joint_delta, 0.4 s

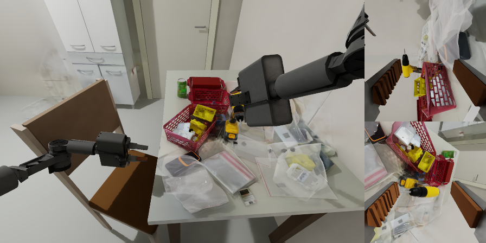R joints 43 64 -89 81 73 -38, 527 -151 329, 72 19 -67, 64 17 75, 55. L joints 13 59 -46 8 -71 18, 510 142 116, 1 -99 -15, -7 15 -99, 54. Base. Camera 144 1 575, 77 1 -64, 1 -100 0

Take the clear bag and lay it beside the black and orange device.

done
